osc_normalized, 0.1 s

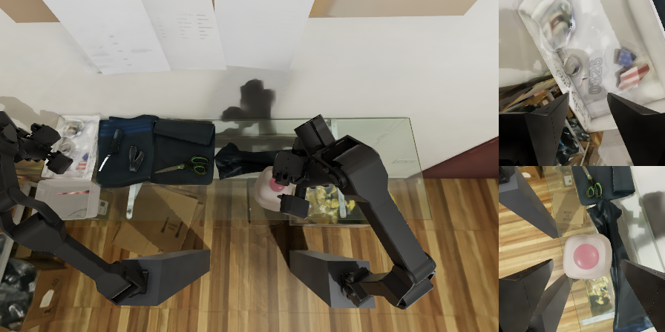R 283 -114 270, 10 42 -90, 97 -24 -1, 85. L 422 675 93, 23 25 -94, -49 -80 -33, 47. Camera 135 -37 861, 30 2 -95, 0 -100 -2

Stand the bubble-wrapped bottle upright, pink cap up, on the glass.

done
